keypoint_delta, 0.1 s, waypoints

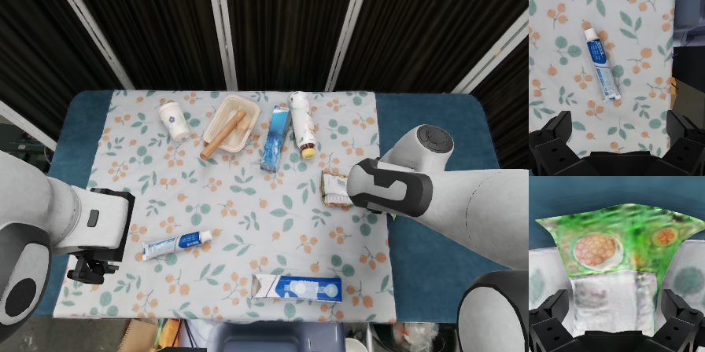R 291 829 271, -6 100 0, -10 0 -100, 85. L -269 541 88, 0 100 0, -5 0 -100, 85. Camera 847, -1 93 36, 100 1 0

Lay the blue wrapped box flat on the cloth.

R489425506500500496501500505
